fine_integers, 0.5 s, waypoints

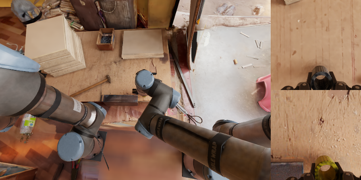R 343 25 172, 17 2 -99, 11 -99 0, 37. L 276 641 168, 17 1 -98, 11 -99 1, 33. Camera 81 -2 886, 36 11 -92, 14 -99 -7
34284,2508,17206,-31191,-1767,-2627,3650,27591,64126,16757,-31220,-1754,-2728,3327

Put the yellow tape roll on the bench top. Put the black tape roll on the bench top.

35547,2411,15514,-31165,-1763,-2664,47,28667,64146,15216,-31204,-1761,-2738,4
